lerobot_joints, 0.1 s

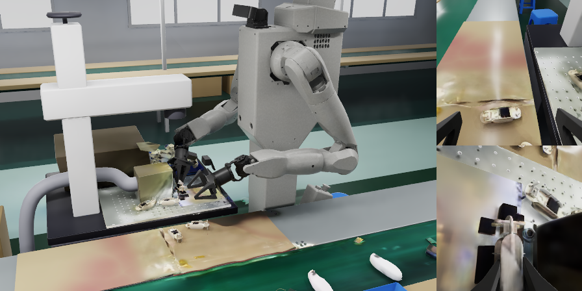R joints 1 -38 33 112 24 -11 48, 419 -49 52, 27 66 -70, 90 7 42, 20. L joints -32 4 2 -126 4 25 0, 443 232 136, 93 -2 -36, -3 -100 -1, 89. Camera 898 1690 870, -33 -88 -34, -94 35 0
{"right_j1.pos": 1.5, "right_j2.pos": -37.9, "right_j3.pos": 33.1, "right_j4.pos": 112.1, "right_j5.pos": 23.6, "right_j6.pos": -11.0, "right_j7.pos": 48.2, "right_grip.pos": 22, "left_j1.pos": -31.8, "left_j2.pos": 4.2, "left_j3.pos": 1.6, "left_j4.pos": -125.9, "left_j5.pos": 4.1, "left_j6.pos": 25.2, "left_j7.pos": -0.3, "left_grip.pos": 99}

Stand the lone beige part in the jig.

{"right_j1.pos": 1.3, "right_j2.pos": -37.4, "right_j3.pos": 33.3, "right_j4.pos": 111.2, "right_j5.pos": 24.0, "right_j6.pos": -10.3, "right_j7.pos": 47.5, "right_grip.pos": 17, "left_j1.pos": -31.8, "left_j2.pos": 4.2, "left_j3.pos": 1.6, "left_j4.pos": -125.9, "left_j5.pos": 4.1, "left_j6.pos": 25.2, "left_j7.pos": -0.3, "left_grip.pos": 99}
